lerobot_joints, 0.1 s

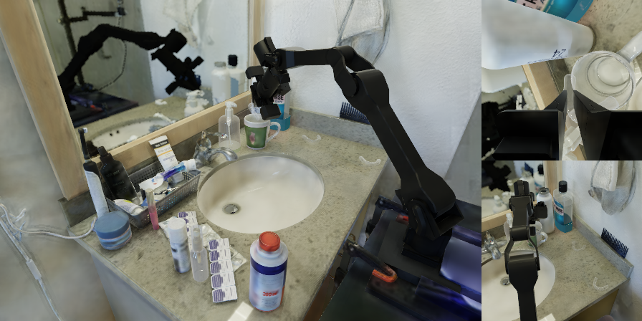R joints -24 139 127 -36 3 94, 574 -264 161, 59 -33 -74, -64 37 -68, 6. Camera 63 551 496, 50 -71 -51, -82 -57 0
{"j1.pos": -23.9, "j2.pos": 138.8, "j3.pos": 127.3, "j4.pos": -36.2, "j5.pos": 3.4, "j6.pos": 94.5, "grip.pos": 7}

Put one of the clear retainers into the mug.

{"j1.pos": -24.0, "j2.pos": 139.7, "j3.pos": 126.6, "j4.pos": -35.0, "j5.pos": 3.2, "j6.pos": 94.5, "grip.pos": 4}
